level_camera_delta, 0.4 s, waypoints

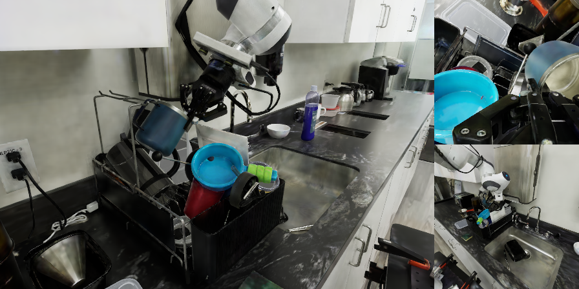R -71 175 566, -51 69 -52, -86 -35 37, 6. Camera 465, 0 37 93, 100 1 0

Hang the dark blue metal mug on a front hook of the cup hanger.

R498500502500500500494
